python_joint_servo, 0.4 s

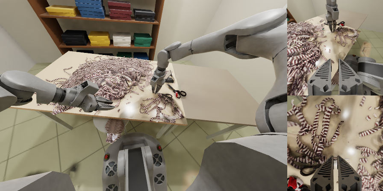R joints 54 -38 -134 -86 12 6 56, 531 -213 18, 0 0 -100, 70 71 0, 15. L joints 72 66 -20 -146 -42 60 -43, 359 123 125, 26 -59 -77, -91 -40 0, 29. Base. Head -10 51. Camera 47 13 592, 61 -16 -77, -15 -98 9
right.servo_j([0.936, -0.668, -2.334, -1.498, 0.206, 0.102, 0.984])
right.gripper.move(0.015)
left.servo_j([1.263, 1.157, -0.349, -2.554, -0.726, 1.044, -0.744])
left.gripper.move(0.029)
base.move(0.000, 0.000, 0.000)
head.move(-0.180, 0.895)

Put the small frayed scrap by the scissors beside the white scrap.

right.servo_j([0.936, -0.667, -2.335, -1.490, 0.209, 0.108, 0.983])
right.gripper.move(0.013)
left.gripper.move(0.030)
head.move(-0.180, 0.894)
